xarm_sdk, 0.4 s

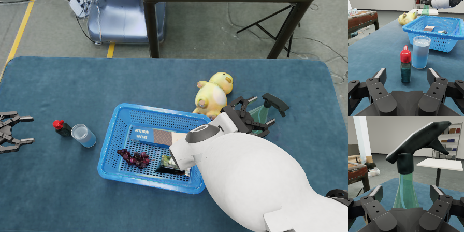R 572 -287 168, 54 -83 -10, -84 -55 -1, 80. L 493 478 109, 30 -88 -37, -95 -32 0, 70. Camera 238 -27 858, 40 3 -92, 5 -100 -1
right.set_servo_cartesian([571.7, -287.2, 168.0, -176.7, -84.1, -60.1])
right.set_gripper_position(800)
left.set_servo_cartesian([493.3, 477.6, 109.1, 179.4, -68.0, -70.7])
left.set_gripper_position(702)

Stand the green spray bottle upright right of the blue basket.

right.set_servo_cartesian([539.1, -238.7, 173.4, -181.6, -84.3, -55.4])
left.set_gripper_position(705)
